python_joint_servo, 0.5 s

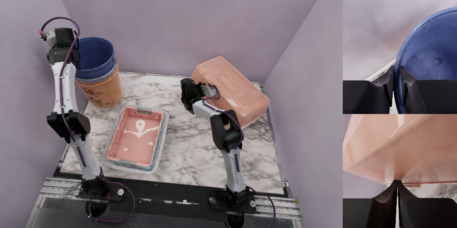R joints 28 131 96 10 59 69, 585 -136 138, 81 -54 -23, -52 -47 -71, 0. L joints 15 121 143 -61 -33 -24, 477 515 330, 48 70 -53, 82 -57 -1, 13. Camera -137 -14 939, 54 3 -84, 8 -100 2
right.servo_j([0.493, 2.290, 1.681, 0.166, 1.030, 1.207])
right.gripper.move(0.000)
left.servo_j([0.255, 2.119, 2.497, -1.064, -0.580, -0.425])
left.gripper.move(0.013)

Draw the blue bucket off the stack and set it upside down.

right.servo_j([0.356, 2.404, 1.844, 0.031, 1.133, 1.255])
left.servo_j([0.256, 2.119, 2.495, -1.059, -0.578, -0.420])
left.gripper.move(0.000)
